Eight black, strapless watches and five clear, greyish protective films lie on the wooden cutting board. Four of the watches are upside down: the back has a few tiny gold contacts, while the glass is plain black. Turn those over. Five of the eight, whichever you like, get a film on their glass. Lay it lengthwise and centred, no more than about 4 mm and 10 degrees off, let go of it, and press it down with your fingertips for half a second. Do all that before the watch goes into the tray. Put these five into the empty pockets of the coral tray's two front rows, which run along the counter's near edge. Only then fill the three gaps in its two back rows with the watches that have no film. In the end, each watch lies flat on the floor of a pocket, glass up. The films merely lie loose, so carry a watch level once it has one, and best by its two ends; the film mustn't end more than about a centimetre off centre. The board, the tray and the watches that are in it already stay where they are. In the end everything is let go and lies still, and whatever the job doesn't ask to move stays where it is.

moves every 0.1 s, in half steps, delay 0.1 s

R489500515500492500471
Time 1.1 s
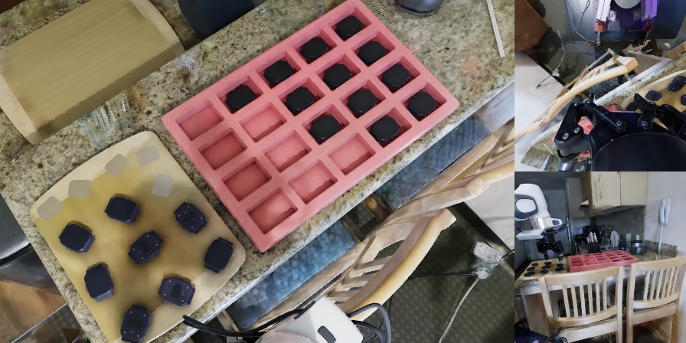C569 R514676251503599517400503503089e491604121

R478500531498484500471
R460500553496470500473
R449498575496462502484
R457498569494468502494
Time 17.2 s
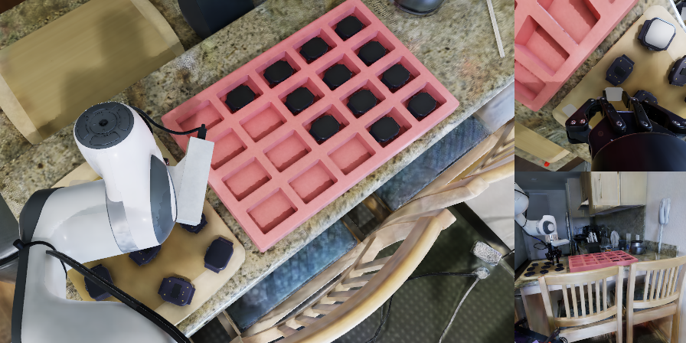C569 R461702308501600498485499401042e486590200

R577444431504528502490
R582464419504530500490
R561478432502522500490
R561484430504522498490
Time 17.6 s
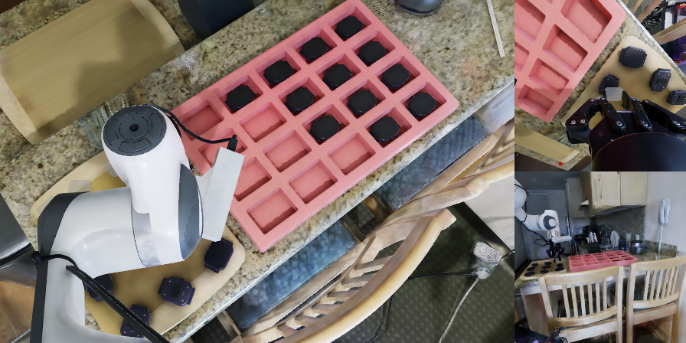C569 R471695302499600498473498404042e491588192

R561488434504522496490
R562488436504522496490
R554488448504518496490
R547488453506516496490
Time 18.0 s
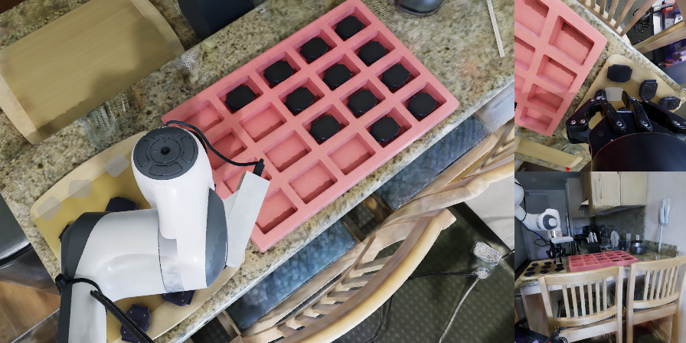C569 R478695295498600497465497406042e494586185

R541490459506514494490
R538494465506512494490
R534494468506512494490
R530494476506510494490
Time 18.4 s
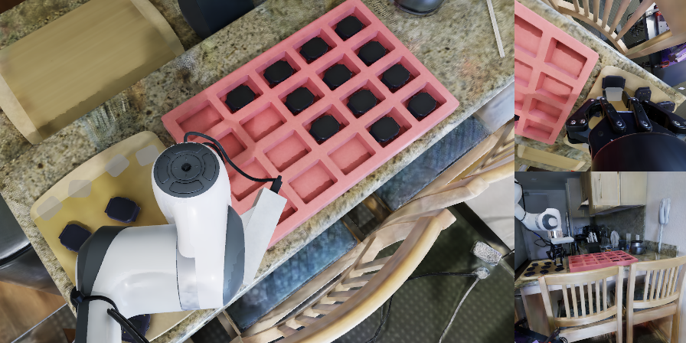C569 R484695290498600497459496409042e496586180

R521498483508508495490
R515502489508504495490
R513508493508504495490
R512510497508504495490
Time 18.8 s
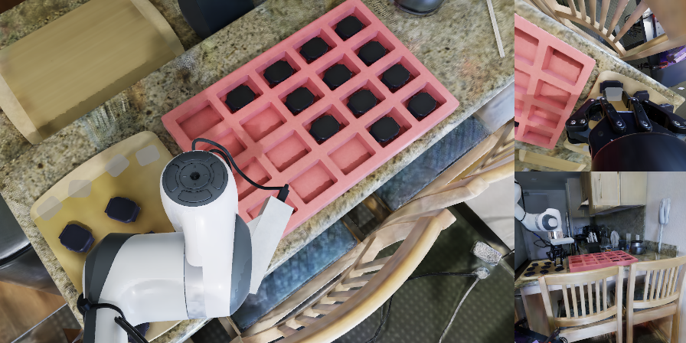C569 R486696288498600496457496410042e496586178

R512508499508504495490
R512504499508504495490
R512500501508504495490
R512498503508504495490
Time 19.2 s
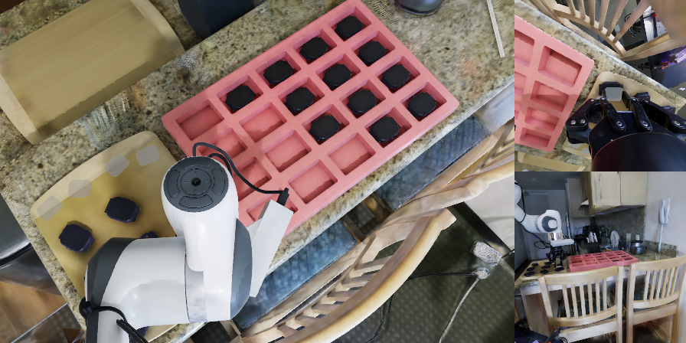C569 R486698287498600496457496410042e496586178

R512496503508504495490
R512496503508504495490
R508496499506502496490
R504494496
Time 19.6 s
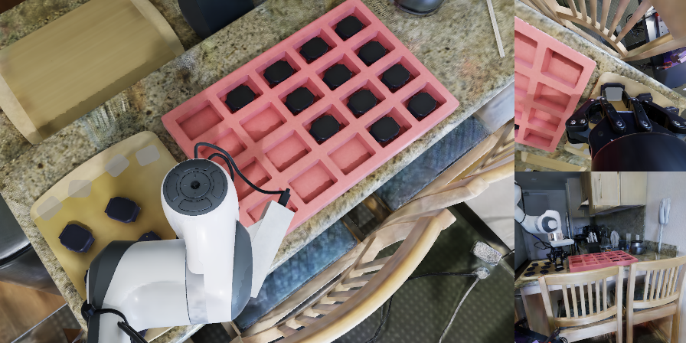C569 R487698288499600498456498410042e496586178

R500494496
R500494496
hold
hold
